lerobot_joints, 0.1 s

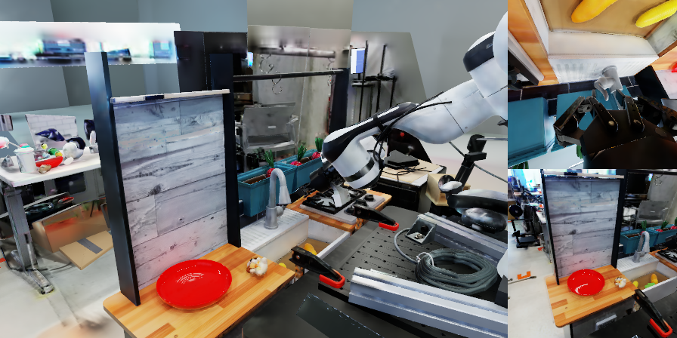R joints -77 93 51 -94 -19 176 -66, 662 -252 190, 70 33 -63, -27 94 20, 50. Camera 34 590 635, 65 -70 -30, -73 -68 0
{"j1.pos": -77.3, "j2.pos": 92.6, "j3.pos": 51.0, "j4.pos": -94.4, "j5.pos": -18.8, "j6.pos": 176.3, "j7.pos": -66.5, "grip.pos": 58}

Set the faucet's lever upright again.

{"j1.pos": -77.3, "j2.pos": 92.6, "j3.pos": 51.0, "j4.pos": -94.4, "j5.pos": -18.8, "j6.pos": 176.3, "j7.pos": -66.5, "grip.pos": 53}
